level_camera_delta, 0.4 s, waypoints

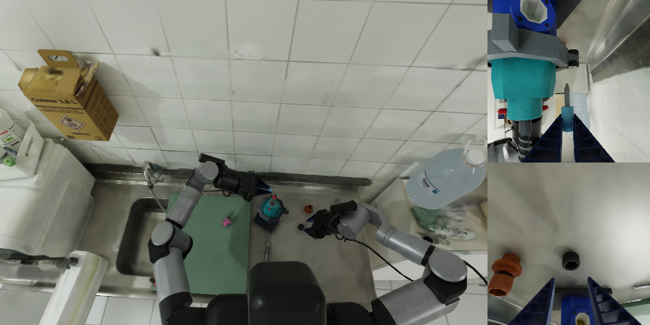R 251 1117 307, -32 94 16, -46 0 -89, 40. L 90 1002 420, 86 51 -6, 7 -1 100, 13. Camera 1170, -1 88 48, 100 1 0

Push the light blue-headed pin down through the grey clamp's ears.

R500500500500500500501 L508504504500500500487
